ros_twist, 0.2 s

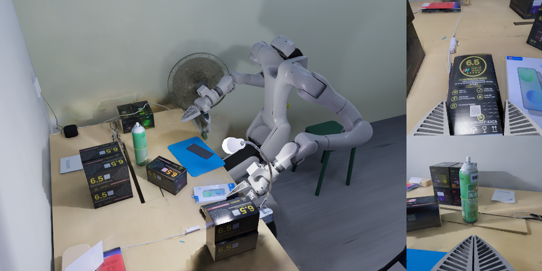R 441 -172 154, 89 27 -37, 30 -95 1, 0. L 384 374 32, 77 -3 -64, -4 -100 0, 83. Camera 841 1251 1062, -28 -78 -56, -94 34 0

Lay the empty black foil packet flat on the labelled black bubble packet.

right_twist: {linear: {x: 0.000, y: 0.000, z: 0.000}, angular: {x: 0.00, y: 0.00, z: 0.00}}
right_gripper: {position: 0.000}
left_twist: {linear: {x: 0.000, y: -0.002, z: 0.006}, angular: {x: 0.00, y: -0.01, z: -0.02}}
left_gripper: {position: 0.078}
